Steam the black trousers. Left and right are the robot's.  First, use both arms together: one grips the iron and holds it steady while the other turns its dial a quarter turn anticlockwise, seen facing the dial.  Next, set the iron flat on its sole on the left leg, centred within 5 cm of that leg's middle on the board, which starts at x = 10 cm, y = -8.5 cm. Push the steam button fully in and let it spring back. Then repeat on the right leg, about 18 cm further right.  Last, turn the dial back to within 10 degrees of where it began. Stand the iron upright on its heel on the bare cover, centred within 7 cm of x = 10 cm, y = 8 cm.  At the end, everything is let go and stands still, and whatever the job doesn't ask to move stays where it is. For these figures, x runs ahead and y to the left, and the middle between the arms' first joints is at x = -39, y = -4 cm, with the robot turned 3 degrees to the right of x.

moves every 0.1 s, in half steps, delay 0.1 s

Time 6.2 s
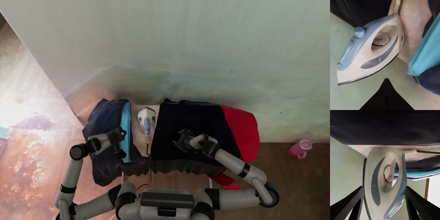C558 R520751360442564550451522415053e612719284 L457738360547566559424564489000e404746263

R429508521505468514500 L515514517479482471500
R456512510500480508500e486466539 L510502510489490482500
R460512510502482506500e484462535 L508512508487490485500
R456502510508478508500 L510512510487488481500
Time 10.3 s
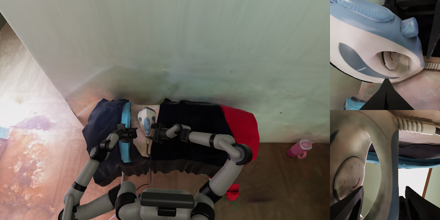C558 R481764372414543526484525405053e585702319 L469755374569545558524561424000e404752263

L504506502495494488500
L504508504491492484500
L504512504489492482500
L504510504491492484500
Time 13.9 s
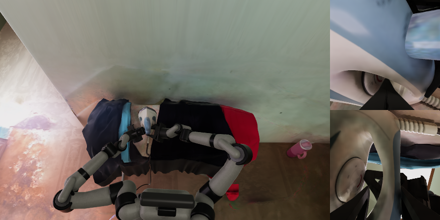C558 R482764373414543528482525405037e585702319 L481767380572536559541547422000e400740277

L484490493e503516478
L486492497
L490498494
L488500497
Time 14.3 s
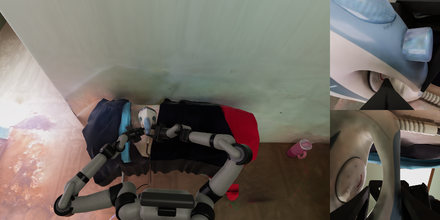C558 R482764373414543528482525405037e585702319 L480764378572536559540548422000e401743273

L484492499
L486492497
L490496498
L494502500
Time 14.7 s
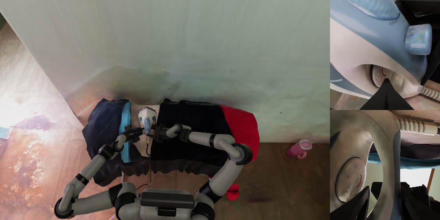C558 R482764373414543528482525405037e585702319 L478762378572536559540548422000e401745271

L496502500
L496502500
L496504500
L496502500
L496502500
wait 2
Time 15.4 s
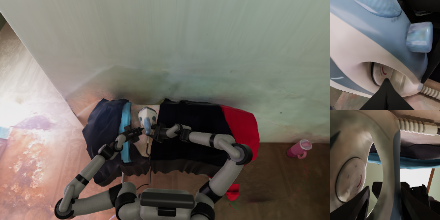C558 R482764373414543528482525405037e585702319 L477763378572536559541547422000e401745270

hold
L507498512
L513496521500502500500
L511494525
L503486524
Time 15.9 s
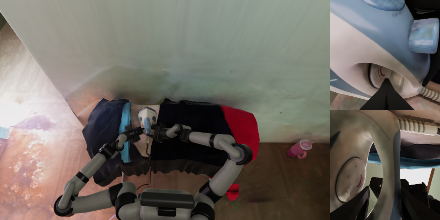C558 R482764373414543528482525405037e585702319 L479764379572537558541545421000e401743273

L497492518
L495492516
L495498514
L495502514
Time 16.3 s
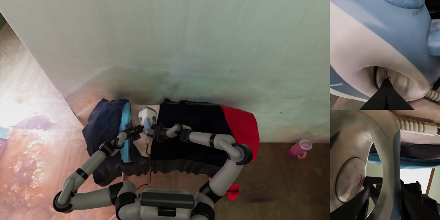C558 R482764373414543528482525405037e585702319 L479764381573537557540545420000e400740276

L497504514
L497506514
L499506516
L501506516
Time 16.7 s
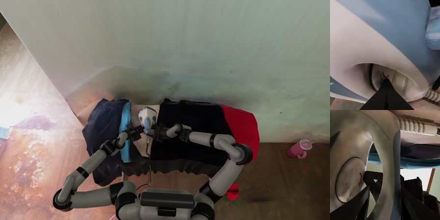C558 R482764373414543528482525405037e586702318 L480766382574537556539545420000e400738278

L499504516
L499502514
R498500496 L496498510
R498500496 L494494504
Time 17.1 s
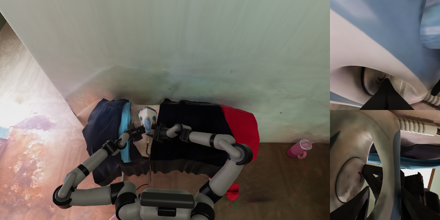C558 R482764373414543528481525405037e586702318 L481768382574537556539545420000e400736281

R496500496 L494490500
R498500498 L496488496
L498490494
L500492492
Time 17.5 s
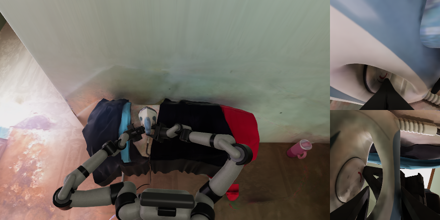C558 R482764373414543528482525405037e586701318 L480768382573537558540546421000e400738279

L487478485
L473464479
L475470489
L490490496
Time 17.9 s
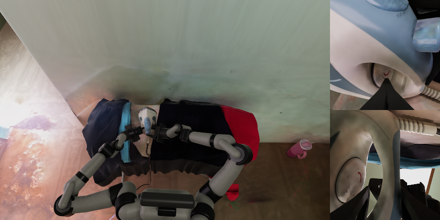C558 R482764373414543528482525405037e586701318 L477763379572536559540547421000e401743273

L502502498
hold
hold
hold
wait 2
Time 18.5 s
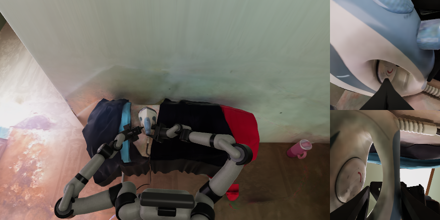C558 R482764373414543528482525405037e586701318 L476762379572536559541547422000e401746270

L481488481
L458476464
L457478474
R500470500498500500490 L455476476500496500500
R500440500496502502490 L452460468
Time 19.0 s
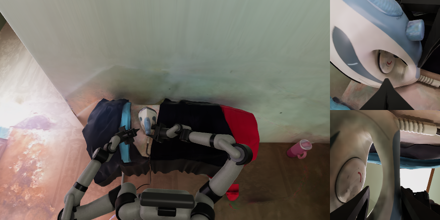C558 R482764373414543527482525405037e586701318 L471759374572536559540547422000e404751263

R506420504488506509490 L440442467504498504500
R513406515483514515490 L442446467502498504500
R520398531481520519490 L465464482
R520394533481522523490e533498468 L484486497
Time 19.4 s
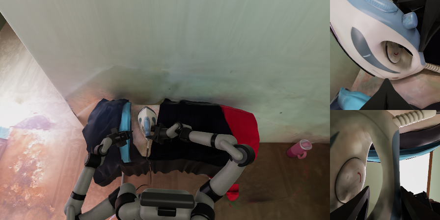C558 R482758367414547520481507402037e587698316 L462749367571539558536551422000e409757254

R517404529479520523490e533508472 L494498502
R522416533477522525490 L496498502
R528428537475524523490 L496498502
R526430533475522523490 L496498502
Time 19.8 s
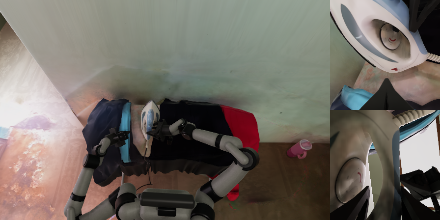C558 R485749368412543519472484405037e590698313 L461749366571539559537551422000e409757253

R526432535475522523490
R526432539477522523490e525520483 Le504510502
R528436539477522523490e525526485 Le504510502
R530442541475522525490
